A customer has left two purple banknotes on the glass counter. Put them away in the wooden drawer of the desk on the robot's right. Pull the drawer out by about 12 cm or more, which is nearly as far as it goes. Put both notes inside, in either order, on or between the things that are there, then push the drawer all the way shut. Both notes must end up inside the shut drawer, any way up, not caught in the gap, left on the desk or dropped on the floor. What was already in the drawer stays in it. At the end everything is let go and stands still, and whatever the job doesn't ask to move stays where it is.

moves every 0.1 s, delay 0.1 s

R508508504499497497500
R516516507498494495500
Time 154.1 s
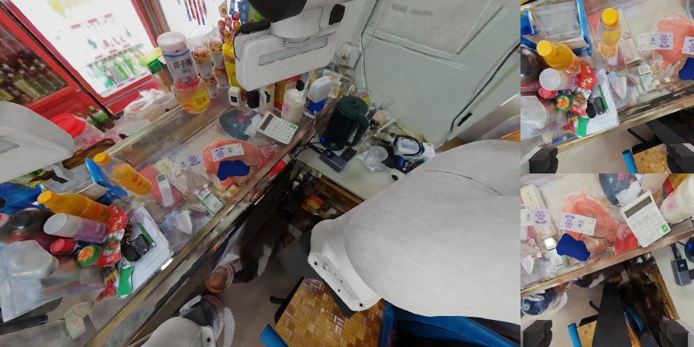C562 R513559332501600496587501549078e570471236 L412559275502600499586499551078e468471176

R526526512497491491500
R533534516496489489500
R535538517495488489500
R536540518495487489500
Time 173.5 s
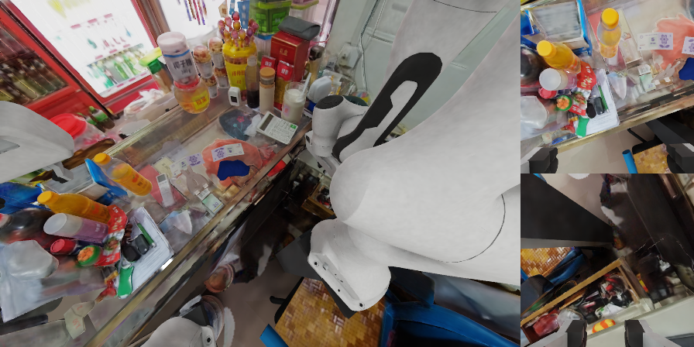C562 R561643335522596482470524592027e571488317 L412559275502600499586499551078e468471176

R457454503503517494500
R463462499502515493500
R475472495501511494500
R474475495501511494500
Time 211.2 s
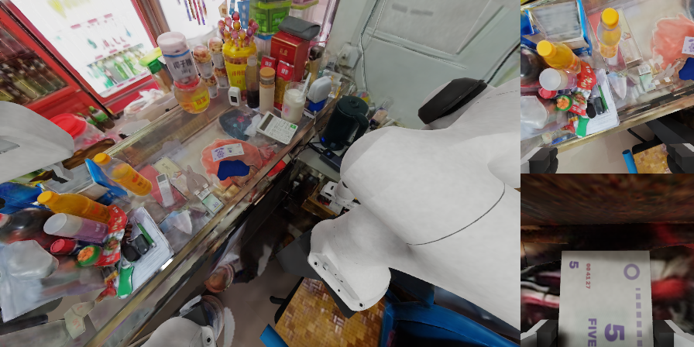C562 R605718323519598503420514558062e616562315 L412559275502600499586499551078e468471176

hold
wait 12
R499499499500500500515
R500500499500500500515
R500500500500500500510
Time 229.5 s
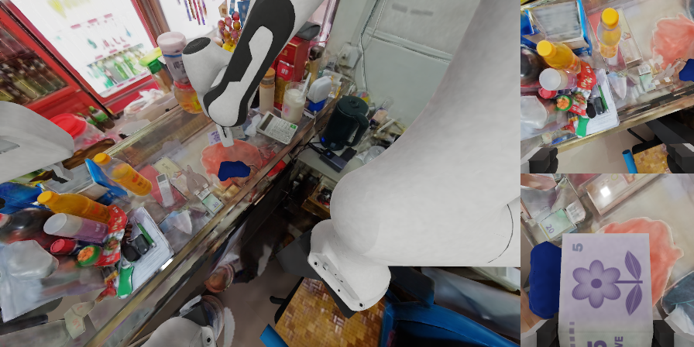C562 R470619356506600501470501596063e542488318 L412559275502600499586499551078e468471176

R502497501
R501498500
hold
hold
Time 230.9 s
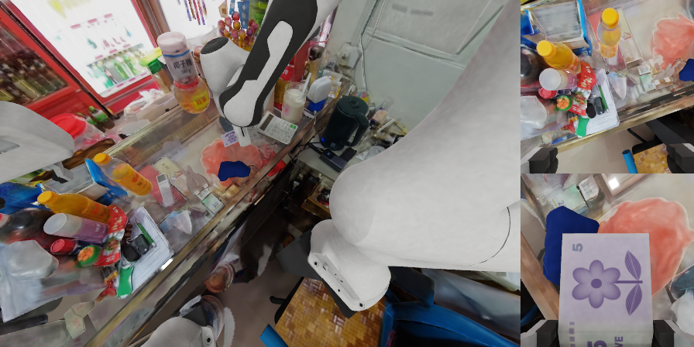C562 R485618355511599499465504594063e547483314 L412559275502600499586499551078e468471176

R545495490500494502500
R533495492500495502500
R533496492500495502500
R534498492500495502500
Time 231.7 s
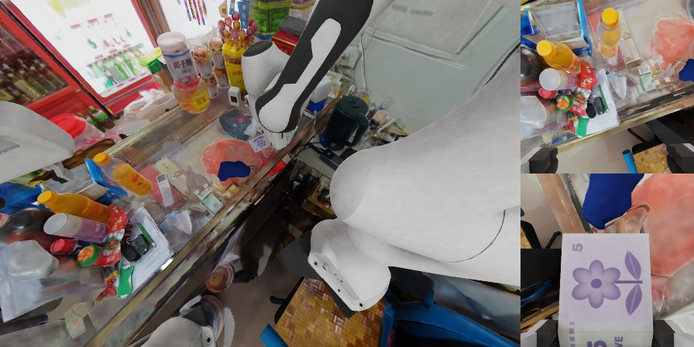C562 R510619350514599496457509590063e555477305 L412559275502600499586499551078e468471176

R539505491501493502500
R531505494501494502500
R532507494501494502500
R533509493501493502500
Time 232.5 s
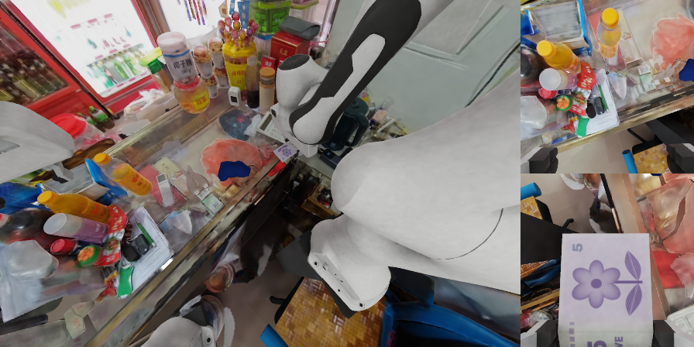C562 R532623344517598494449514585063e561475302 L412559275502600499586499551078e468471176

R534519489500493503500
R524517491500494503500
R522520490499494503500
R521524489499493503500
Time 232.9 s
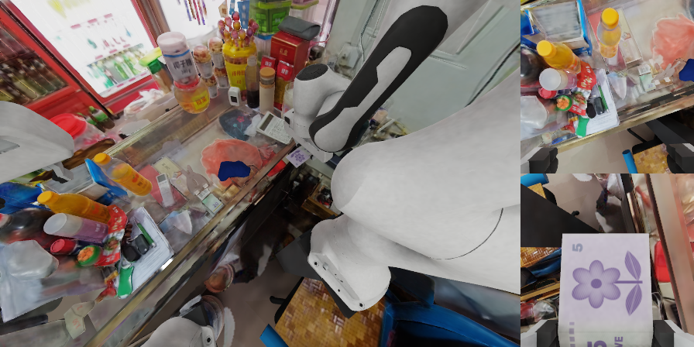C562 R544627341518598494445515582063e564476303 L412559275502600499586499551078e468471176

R525529487498493503500
R518526490498495504500
R517529490498496504500
R518532491499496504500
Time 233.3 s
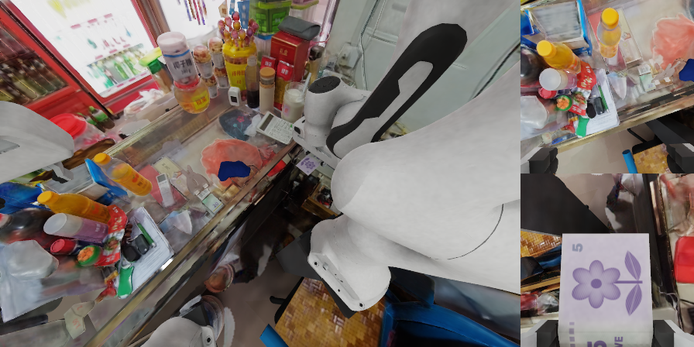C562 R553632337520598492439518577063e569479307 L412559275502600499586499551078e468471176

R523536490499496503500
R517532493499497504500
R516535492498497504500
R517538491498497504500
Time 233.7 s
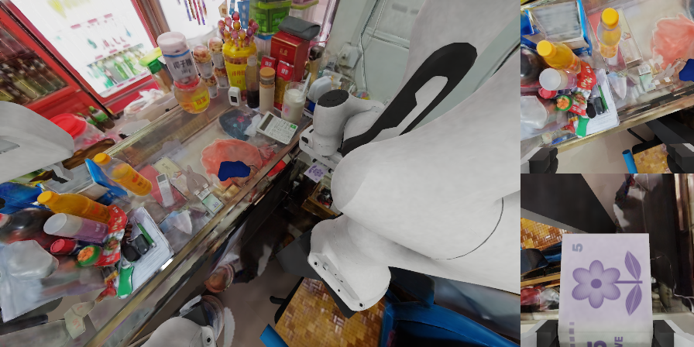C562 R561638333521597492436521574063e574484311 L412559275502600499586499551078e468471176

R521542488498496504500
R517537490499498504500
R518540489498498504500
R518543488498497503500
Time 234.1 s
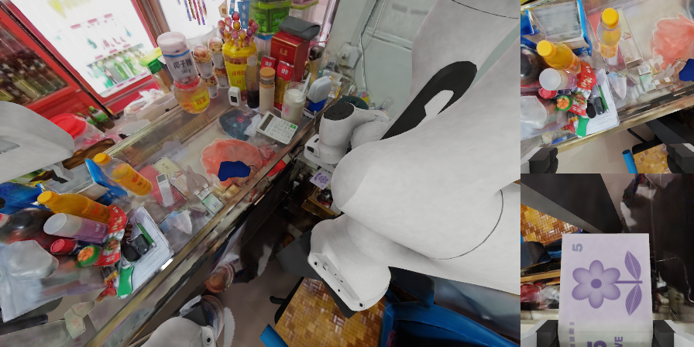C562 R568646329522597490432522570063e579491317 L412559275502600499586499551078e468471176

R521546486498496503500
R517540488498498502500
R519542486498498502500e522542521
R520544485498497501500
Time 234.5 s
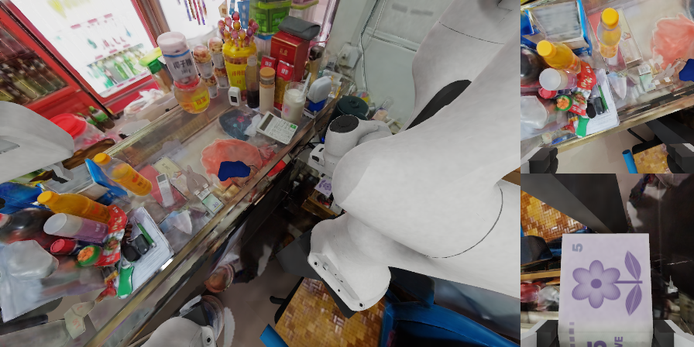C562 R574654325521597489429523567063e586499321 L412559275502600499586499551078e468471176

R524547483498496501500
R518541486498497501500
R519543485498497501500
R521545484498497501500
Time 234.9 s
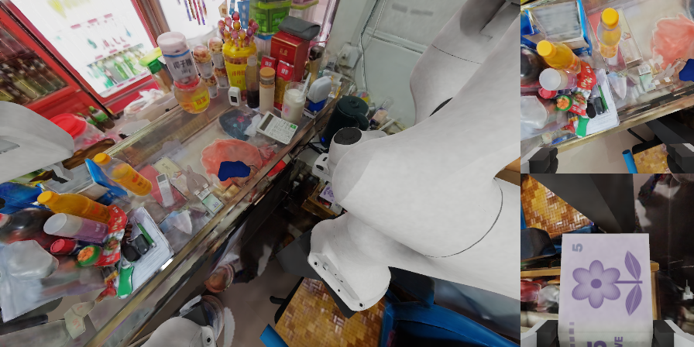C562 R580663321522597488427525563063e591507324 L412559275502600499586499551078e468471176

R524548482498496501500
R518541484498497502500
R519544485498498503500
R520546486498497504500
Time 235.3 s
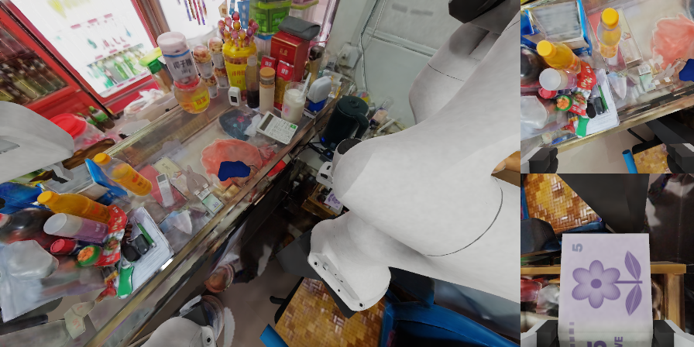C562 R587672318524596486425527560063e596516326 L412559275502600499586499551078e468471176

R521547487498497504500
R523551489498497507500
R523554491499498510500
R517547493499498511500
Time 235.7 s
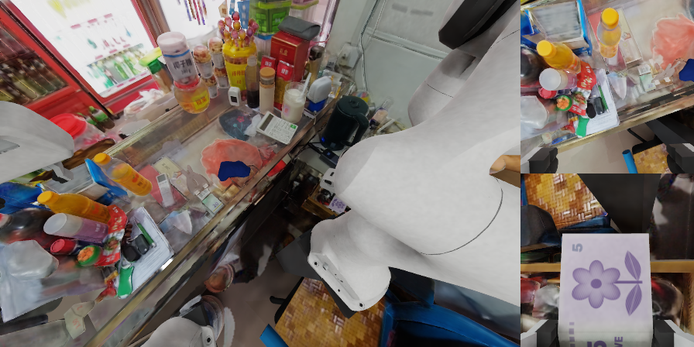C562 R594681316523596485424528559063e601525326 L412559275502600499586499551078e468471176

R516543499501498510500
R516540505502498509500
R515533512503498507500
R514528515504497505500
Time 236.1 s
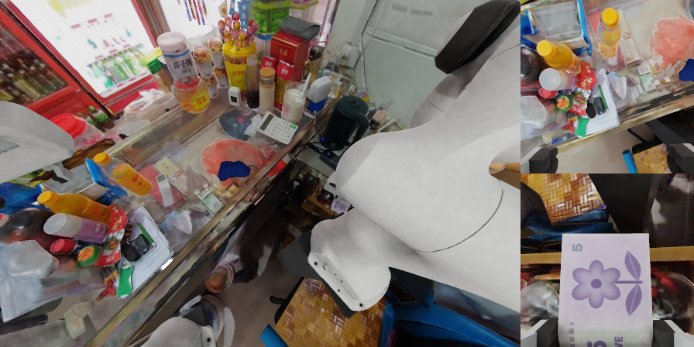C562 R601690317519597486423523559063e607534324 L412559275502600499586499551078e468471176

R512526515505497504500
R516525520507496502500
R515529521508496501500
R510532515508497501500
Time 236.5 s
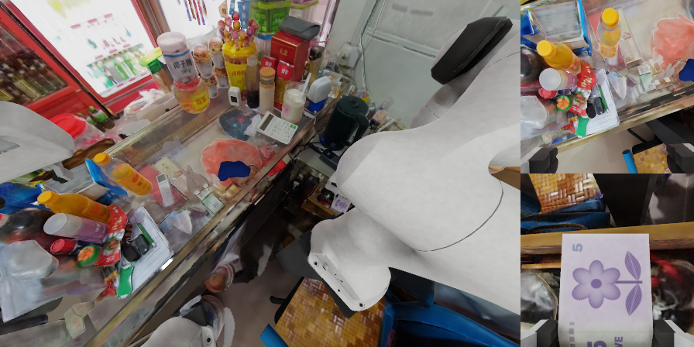C562 R604695321518598490422520559063e609540323 L412559275502600499586499551078e468471176

R502539505507498501500
R497546498506499501500
R494540495505500501500
R493540495504500501500
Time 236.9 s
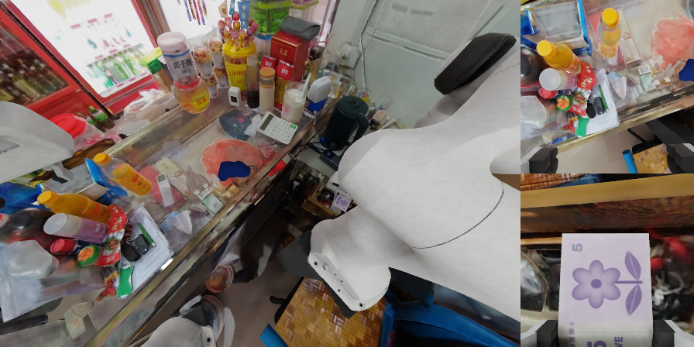C562 R608701325519598496420518558063e613545320 L412559275502600499586499551078e468471176

R493537496504500501500
R494534498504500501500
R494531498504500501500
R494529497504500501500
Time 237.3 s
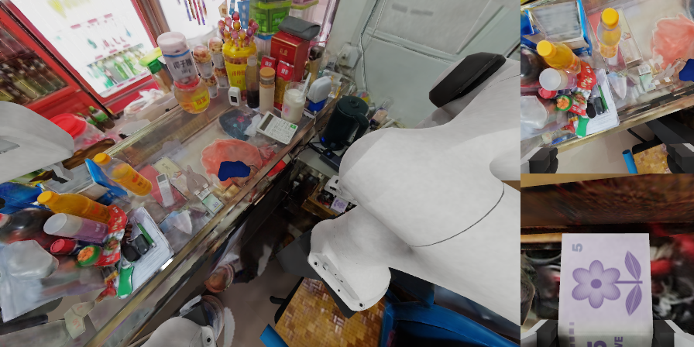C562 R608708325520598499420517557063e615552318 L412559275502600499586499551078e468471176

R494526496503500502500
R494525496503501502500
R494524496503501502500
R493524496503500501500
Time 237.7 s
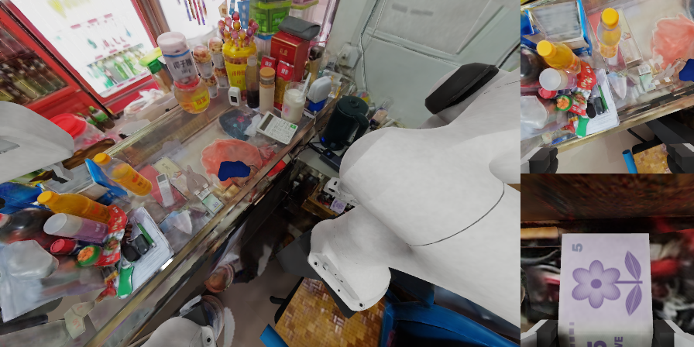C562 R608712325520598500420516558063e615556316 L412559275502600499586499551078e468471176

R493522496503500501500
R492519495503500501500e505519489
R492516495502501502500e505517489
R493514495502501502500
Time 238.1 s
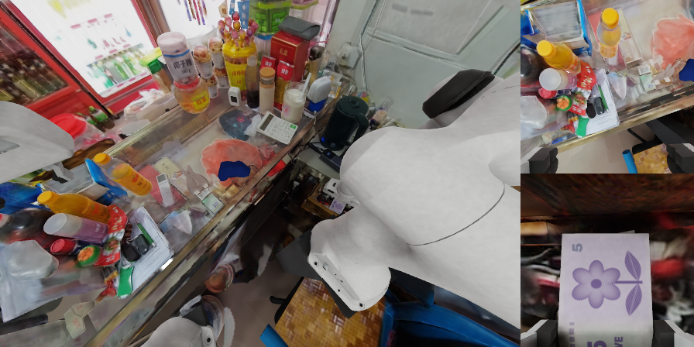C562 R608714326521598501420516558063e616559315 L412559275502600499586499551078e468471176

R494512495
R494512495
R494511495
R495508496
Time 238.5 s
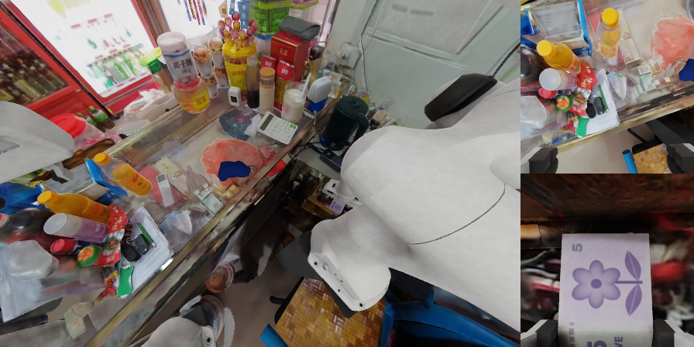C562 R607716325520598502420515558063e617560314 L412559275502600499586499551078e468471176

R497505499
hold
R501499502
R501497501
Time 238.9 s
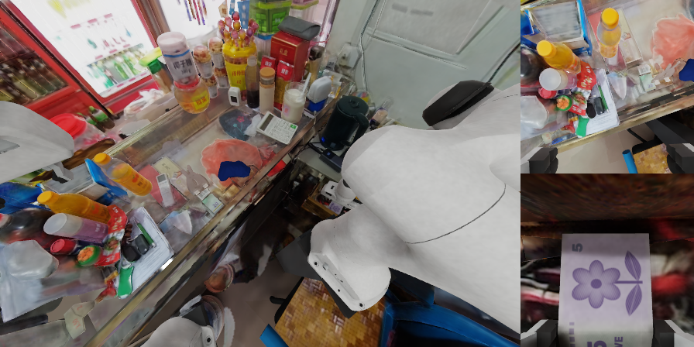C562 R606718324519598503420514558063e617563312 L412559275502600499586499551078e468471176

R501497500
R500497500
R500497500
R500497500
R500497500
R500497500
R500497500
R500497499
R499498499
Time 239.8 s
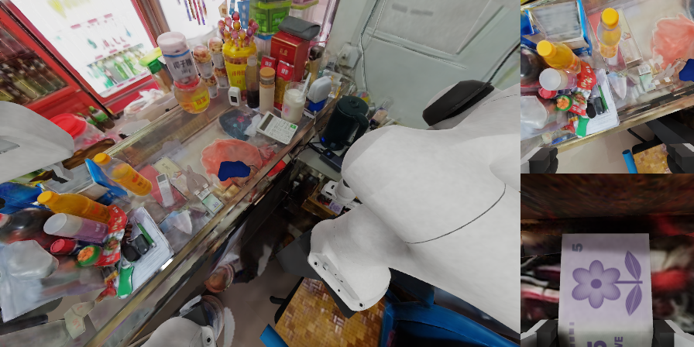C562 R606718325519598503420514559063e617563313 L412559275502600499586499551078e468471176

R499498499
R499498499
hold
hold
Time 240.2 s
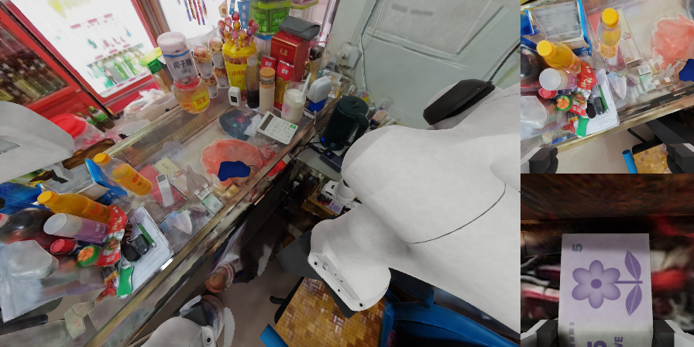C562 R606718324519598503420514558063e617562313 L412559275502600499586499551078e468471176

hold
hold
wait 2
R501501498500500500515
R501501499500500500515
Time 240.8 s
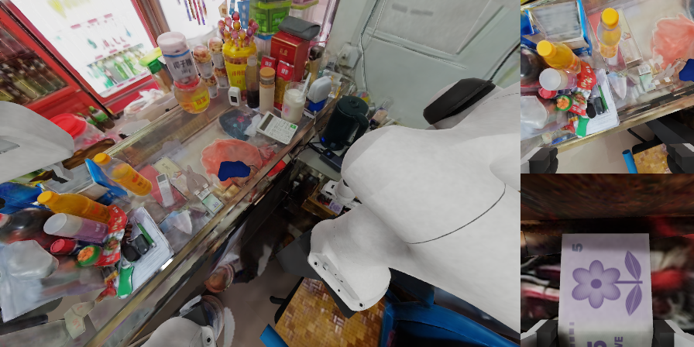C562 R606717324519598503420514558065e617562313 L412559275502600499586499551078e468471176

R500501499500500500510
hold
hold
hold
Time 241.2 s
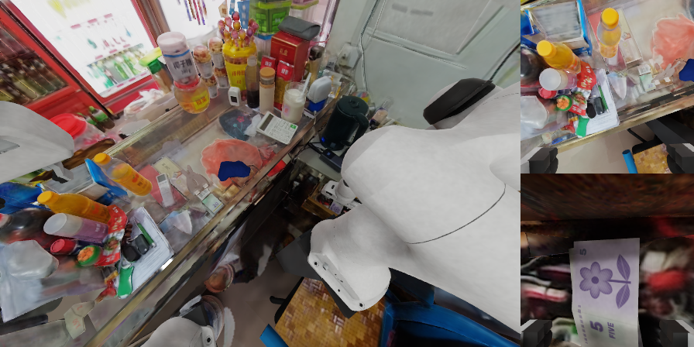C562 R606717324519598503420514558078e617561313 L412559275502600499586499551078e468471176

R498491499
R497481498
R496466497
R496454497
R496445497
R495442497
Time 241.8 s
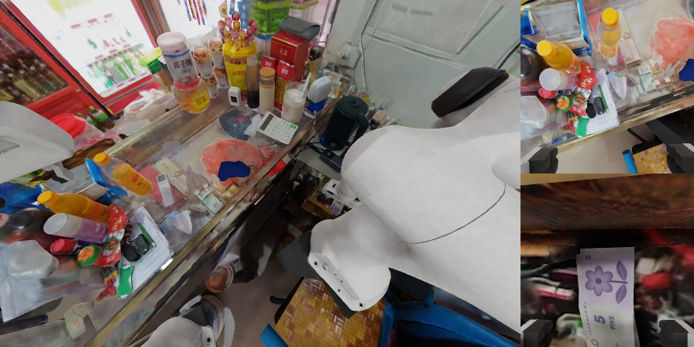C562 R605711323518598502420513559078e618555313 L412559275502600499586499551078e468471176

R495448498
R495456498
R496471500e503471493
R497483501e504483493
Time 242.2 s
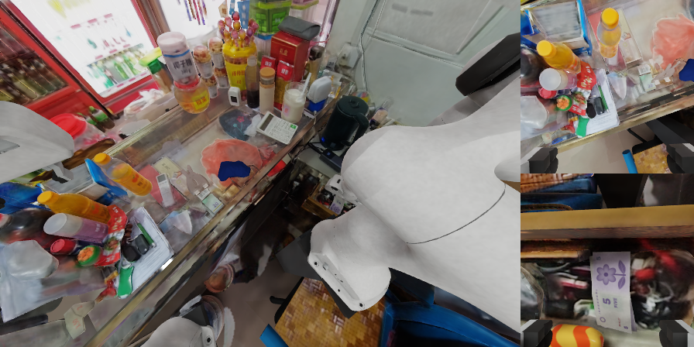C562 R604697322518598502420513559078e618542314 L412559275502600499586499551078e468471176

R498492502
R499497502
R500499502
R501499502
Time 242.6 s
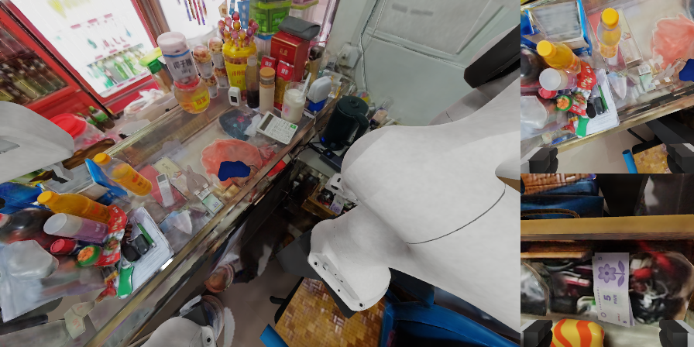C562 R603694322519598502420514558078e618539314 L412559275502600499586499551078e468471176

hold
hold
hold
hold
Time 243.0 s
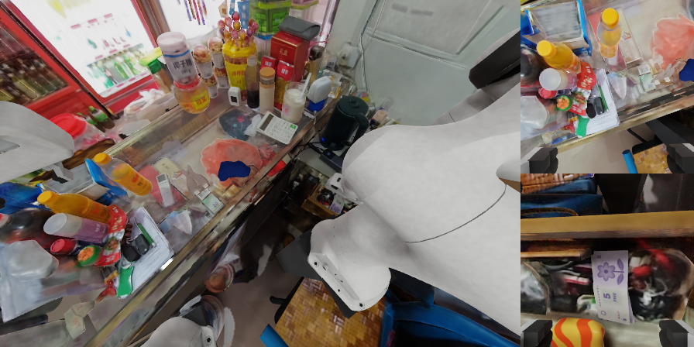C562 R603694322519598503421514559078e619539312 L412559275502600499586499551078e468471176

hold
hold
hold
hold
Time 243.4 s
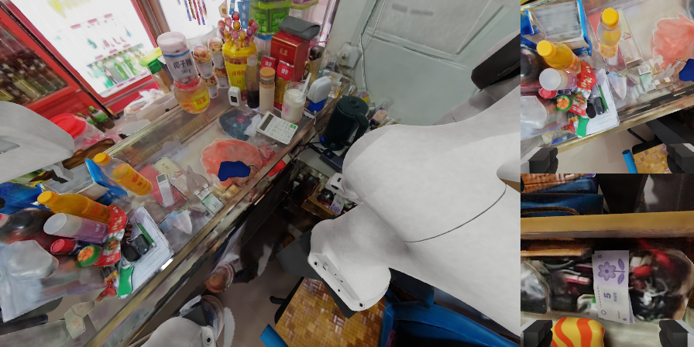C562 R603694322519598503420514558078e619538312 L412559275502600499586499551078e468471176

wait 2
R493500490498500499495
R486499480496500497495
R479499469495500496495
R474498462493501495495
R473497459493501495495
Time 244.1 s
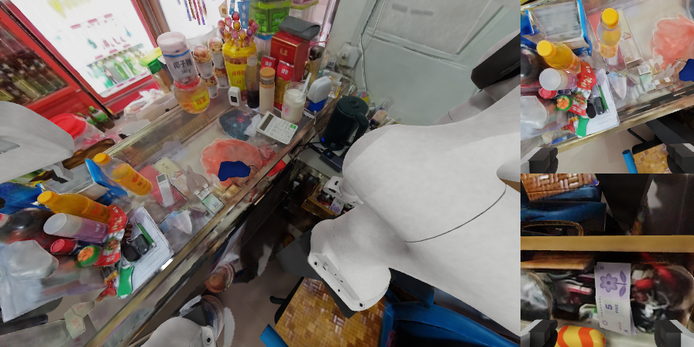C562 R600694317521598501420517557068e619538312 L412559275502600499586499551078e468471176

R473499458493502494495
R474501458493502493495
R475504457493503492495
R480520466494502492495
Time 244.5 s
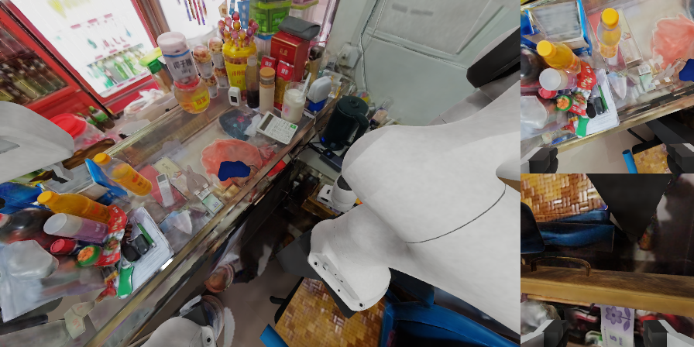C562 R591693305526596494420525555055e618539314 L412559275502600499586499551078e468471176

R486535475496502491495
R492540484498502492495
R498547493499502493495
R503552500500501493495
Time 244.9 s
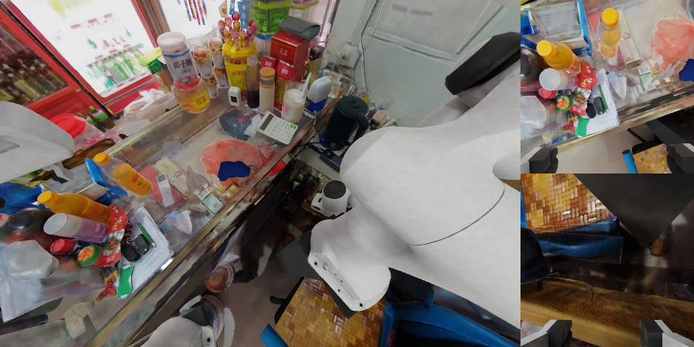C562 R587698298534594490422534553046e615546317 L412559275502600499586499551078e468471176

R508544508502501493495e480541517
R511534512503501494495e480530516
R512523514503501495495
R513515516503500495495
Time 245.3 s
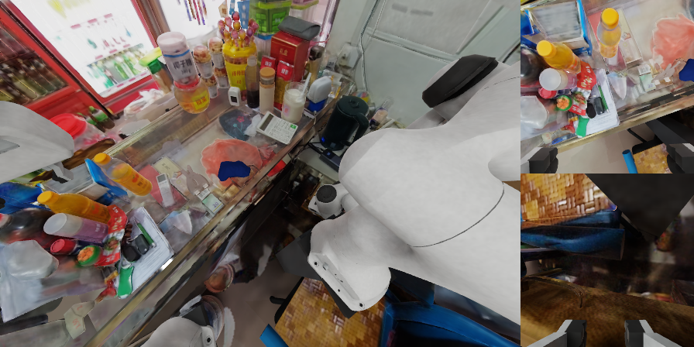C562 R588707300539592491424537553030e613554319 L412559275502600499586499551078e468471176

R516511518504500495495
R517510519504500495495
R523509530507499493495
R531509539508498491495
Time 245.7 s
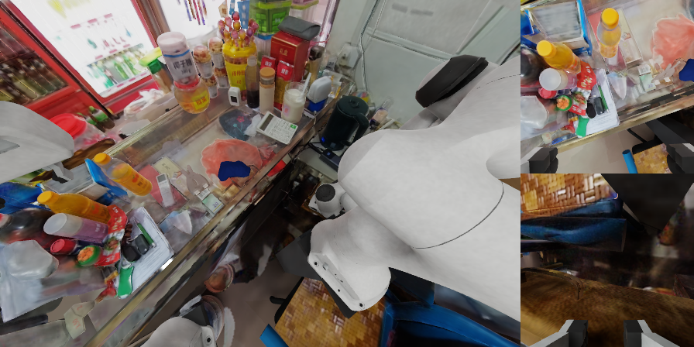C562 R591708303542590493424539552022e611555321 L412559275502600499586499551078e468471176

R534508547510497491495e481501517
R535507552511495491495e478501519
R536506550510495491495
R532506549509495493496
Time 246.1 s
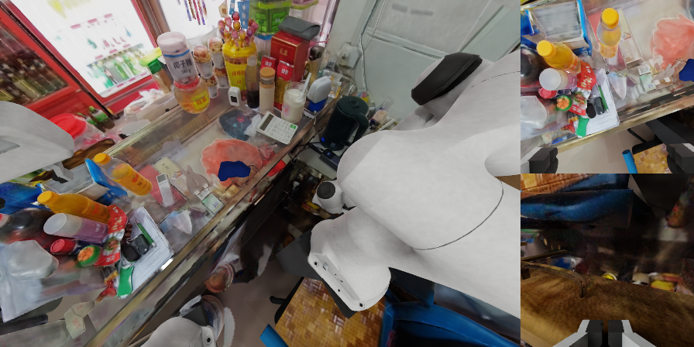C562 R599709311549587499426542552004e609554323 L412559275502600499586499551078e468471176

R528505544508497495495
R526505539507498496500
R523504536506498497500
R522504534505498498500
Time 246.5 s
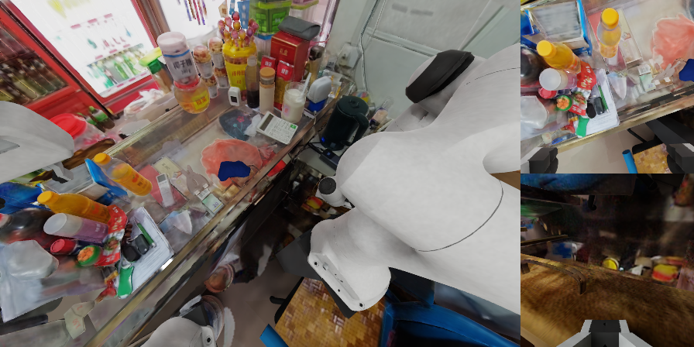C562 R605709321554584505427544553000e607554325 L412559275502600499586499551078e468471176

R519504531504498499500
R518504528503498500508e489502509
R516504526502498501500e489501509
R514503524
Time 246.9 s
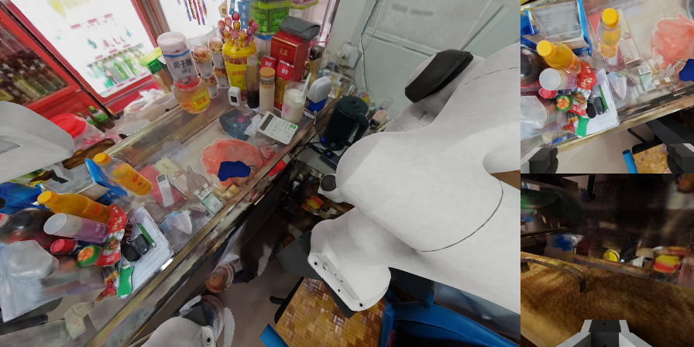C562 R610709327556583508428544554000e606554325 L412559275502600499586499551078e468471176

R511503520
R510503519
R510503519
R511503520
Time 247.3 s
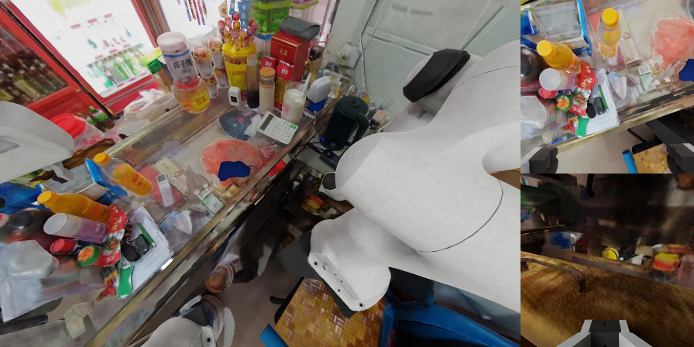C562 R611709329555583508427543553000e605553326 L412559275502600499586499551078e468471176

R513503523
R515502525
R516502527
R516502527502498499500
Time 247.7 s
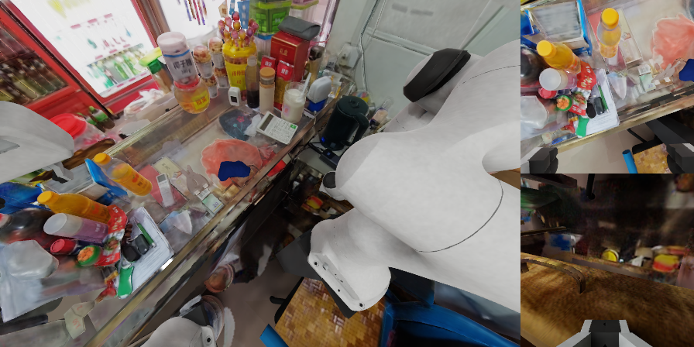C562 R611709329555584507427543553000e606553326 L412559275502600499586499551078e468471176

R516502527503498499500
R516503527503498499500
R516503527503498499500
R516503527503498499500
R516503526503498499500
R516503527503498499500
R516503527503498499500
R510499520503498499500
R504496513503498499500
R494490503504498498500
R485485492504497498500
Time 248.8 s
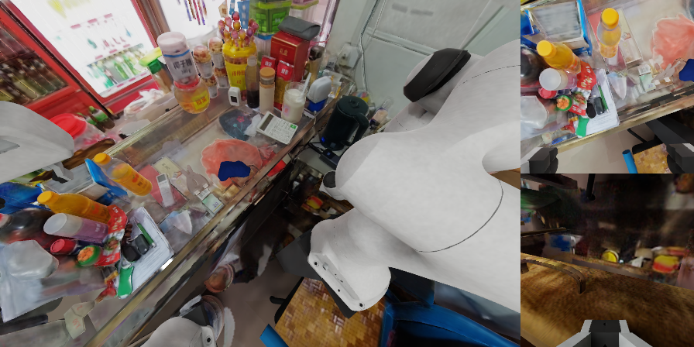C562 R611709329554584507427543553000e605553326 L412559275502600499586499551078e468471176

R481483488504498498500
R473471482504498500500
R470460480504499500500
R473445487504499500540e477447513
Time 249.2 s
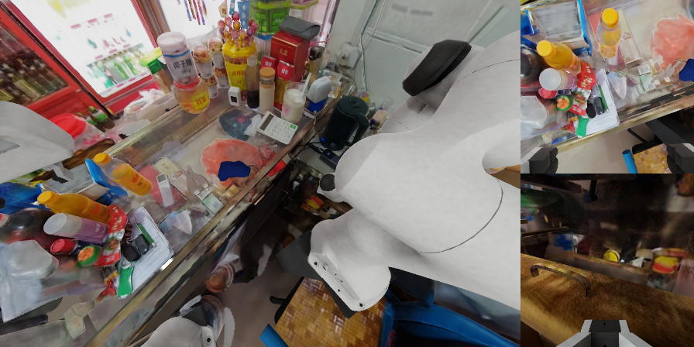C562 R606704325556582508427544552000e603549328 L412559275502600499586499551078e468471176

R478433495504499500540e474434511
R483429502504500500540
R487429505504500500540
R490441503503502500531
